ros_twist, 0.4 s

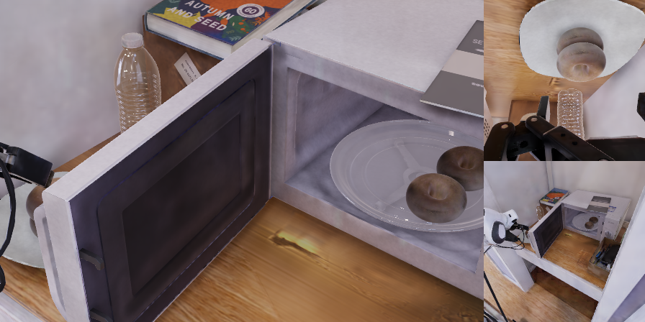R 543 303 127, 65 13 -75, -21 98 -1, 88. Camera 117 -334 641, 66 48 -57, 59 -81 0

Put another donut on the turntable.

twist: {linear: {x: -0.012, y: -0.004, z: -0.031}, angular: {x: 0.01, y: 0.02, z: -0.03}}
gripper: {position: 0.088}
